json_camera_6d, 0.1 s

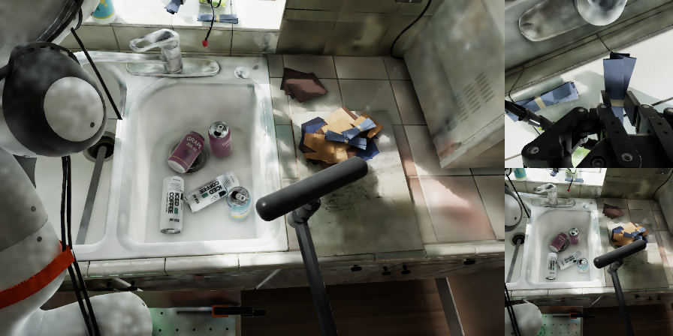R -182 -426 829, -14 27 95, -93 -37 -4, 22. Camera 740, 11 -42 -90
{"arm": {"position": [-0.182, -0.426, 0.829], "rotation": [-0.339, 0.891, -0.303, -0.930, -0.366, -0.036], "gripper": 0.022}}

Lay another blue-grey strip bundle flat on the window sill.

{"arm": {"position": [-0.205, -0.445, 0.843], "rotation": [-0.130, 0.951, -0.280, -0.985, -0.155, -0.070], "gripper": 0.000}}
